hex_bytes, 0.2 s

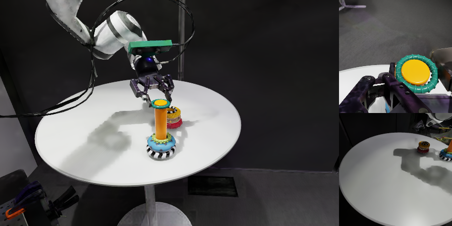R -31 290 590, 35 52 -78, -90 -3 -43, 65. Camera 482, 0 49 87, 100 1 0

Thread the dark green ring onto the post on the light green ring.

6518019128008008007BC
